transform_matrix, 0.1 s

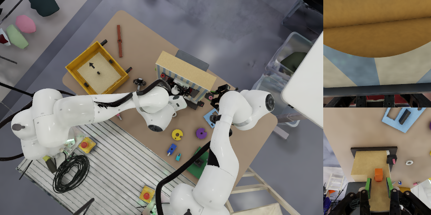R 684 -192 160, -8 52 -85, -99 -16 0, 32. L 674 -15 163, 88 14 -45, 16 -99 0, 28. Camera 361 -111 1267, 11 8 -99, 59 -81 0
right matrix: 0.136 -0.987 -0.084 0.684 -0.842 -0.160 0.515 -0.192 -0.522 0.000 -0.853 0.160; gripper: 0.032
left matrix: 0.438 0.162 0.884 0.674 0.077 -0.987 0.143 -0.015 0.895 0.005 -0.445 0.163; gripper: 0.028

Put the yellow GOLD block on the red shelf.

right matrix: 0.137 -0.987 -0.084 0.684 -0.842 -0.161 0.515 -0.192 -0.522 0.000 -0.853 0.160
left matrix: 0.437 0.161 0.885 0.674 0.075 -0.987 0.143 -0.015 0.896 0.004 -0.444 0.160; gripper: 0.000
